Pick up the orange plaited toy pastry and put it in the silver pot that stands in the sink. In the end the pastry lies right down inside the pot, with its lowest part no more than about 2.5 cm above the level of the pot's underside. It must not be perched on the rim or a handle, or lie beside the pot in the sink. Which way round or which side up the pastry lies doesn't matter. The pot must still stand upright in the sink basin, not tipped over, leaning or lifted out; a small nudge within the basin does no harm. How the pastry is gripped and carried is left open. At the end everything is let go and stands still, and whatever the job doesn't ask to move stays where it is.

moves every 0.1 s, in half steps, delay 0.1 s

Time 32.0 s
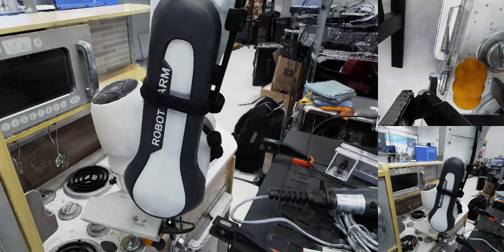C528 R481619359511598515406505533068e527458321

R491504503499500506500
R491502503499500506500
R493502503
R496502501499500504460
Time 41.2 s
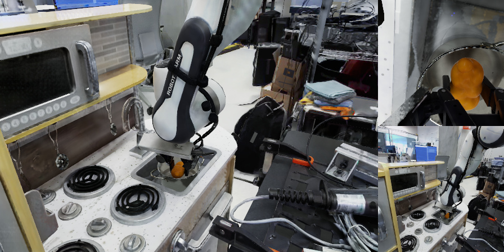C528 R490627424505599514406500533040e537476358

R489526514
R489528514
R490528512
R490522512
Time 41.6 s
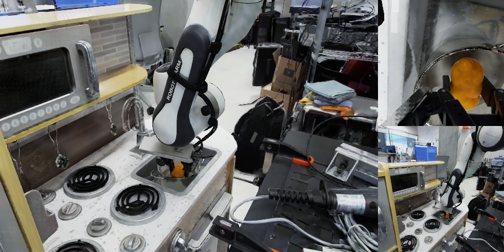C528 R490630424505599515406500533040e537479359

R490516512
R490510510
R490508510
R493506507
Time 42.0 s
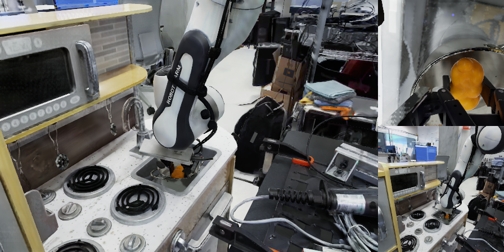C528 R490631425505599515406499533040e537480359

R493506503
R496504497
R497502495
R499500496
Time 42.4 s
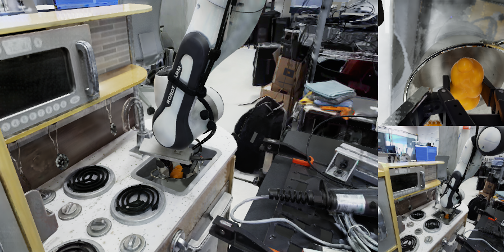C528 R489632426503599514406498533040e537482360

R501498496
R502498498
R504498499
R504498499
R504498499
R504498499
hold
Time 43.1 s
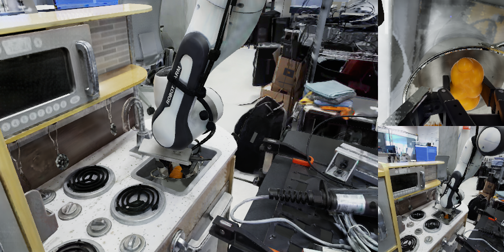C528 R489632425503599514406499533040e537482360

hold
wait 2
R502496500500500500514
R502496500500500500510
R502496500500500500510
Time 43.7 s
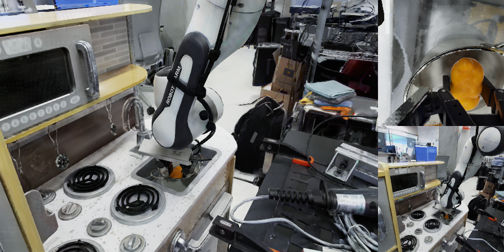C528 R489632425504599514406499533045e537482360

hold
hold
hold
hold
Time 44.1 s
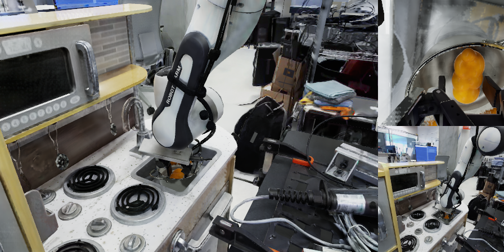C528 R489632426503599514406499533050e537480360

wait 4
R501478494
R501458492
R500426486
R502404480
R510380469498500498534
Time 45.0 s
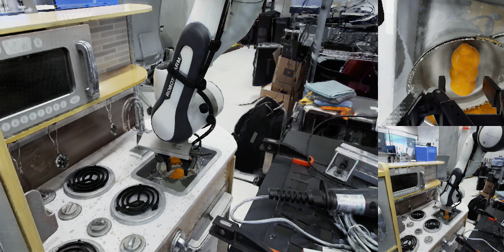C528 R488625426503599514406498533050e538475359

R515366462498500498534
R526360454499500496531
R535358449500500498522
R549362444500502498513
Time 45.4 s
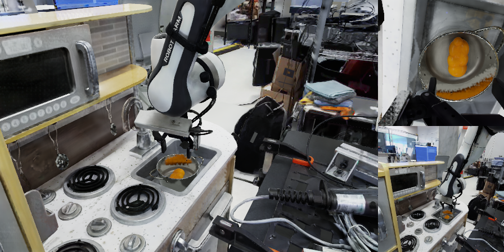C528 R489604421503599514405498533082e541456354

R557368441
R547406452
R532442467
R518474481
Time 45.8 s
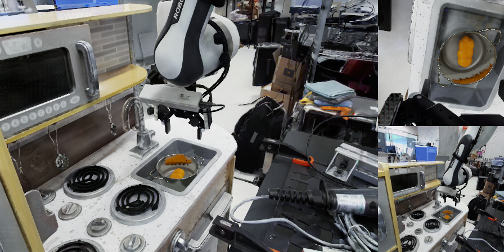C528 R495590415503599513406499533083e545443348

R509494494
hold
R497500506
R493498507
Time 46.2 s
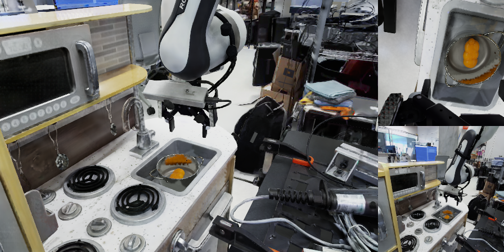C528 R497590414504599513406500533083e547441347

R493500505
R493500505
R493502505
R495502505
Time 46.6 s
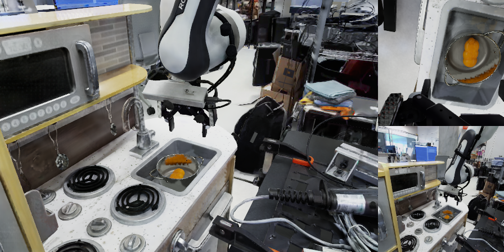C528 R497589414504599513406500533083e546441347

R495502505
R495502505
R495504503
R498504502
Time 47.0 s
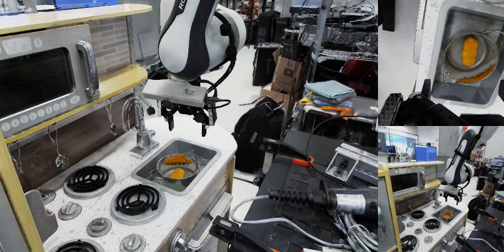C528 R496589415504599514406499533083e546441347

R498504502
R498504502
R498504502
R498504502
R498504502
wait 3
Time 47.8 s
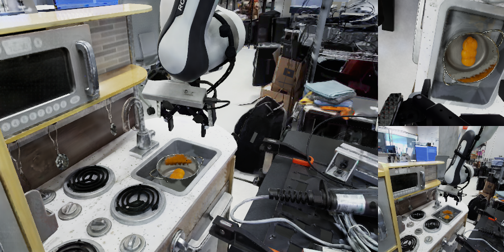C528 R496590415504599514406499533083e546441347

hold
hold
hold
hold
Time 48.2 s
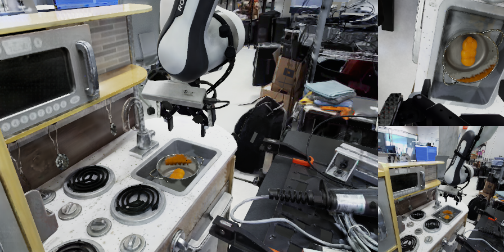C528 R496590415504599514406499533083e546442347

done
